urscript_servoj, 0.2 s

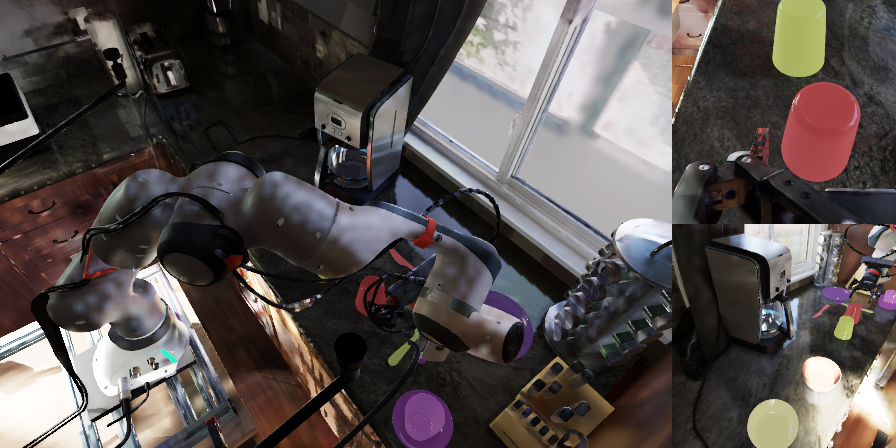R joints -43 38 -2 -85 33 80 32, 477 -269 96, -7 80 -60, 100 8 0, 88. Camera 107 -614 915, 37 54 -76, 82 -57 0
servoj([-0.7590, 0.6699, -0.0348, -1.4870, 0.5742, 1.3960, 0.5524])
rq_move(0)

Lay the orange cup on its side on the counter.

servoj([-0.7252, 0.6449, -0.0263, -1.6234, 0.5934, 1.5195, 0.5217])
